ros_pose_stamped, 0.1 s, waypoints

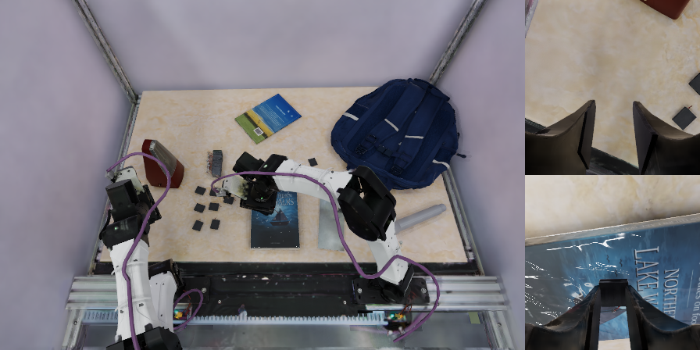R 239 48 45, 2 26 -97, 99 -12 -1, 22. L 193 386 129, 62 29 -73, 42 -91 0, 36. Camera -156 21 970, 49 3 -87, 1 -100 -3
right_pose: {position: {x: 0.2394, y: 0.0478, z: 0.0445}, orientation: {x: -0.743, y: -0.657, z: -0.095, w: 0.090}}
right_gripper: {position: 0.0219}
left_pose: {position: {x: 0.1935, y: 0.3862, z: 0.1289}, orientation: {x: -0.909, y: -0.199, z: -0.358, w: 0.081}}
left_gripper: {position: 0.0357}

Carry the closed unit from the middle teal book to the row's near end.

right_pose: {position: {x: 0.2407, y: 0.1296, z: 0.0570}, orientation: {x: -0.747, y: -0.646, z: -0.121, w: 0.099}}
right_gripper: {position: 0.0108}
left_pose: {position: {x: 0.1939, y: 0.3865, z: 0.1296}, orientation: {x: -0.907, y: -0.202, z: -0.360, w: 0.082}}
left_gripper: {position: 0.0363}
